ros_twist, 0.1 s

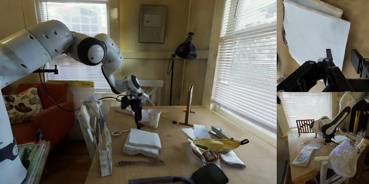R 575 175 43, -16 -70 -70, 15 69 -71, 35. Camera 263 -510 438, 39 89 -23, 92 -40 2

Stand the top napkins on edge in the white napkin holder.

twist: {linear: {x: -0.004, y: -0.022, z: -0.018}, angular: {x: 0.00, y: 0.00, z: 0.00}}
gripper: {position: 0.034}
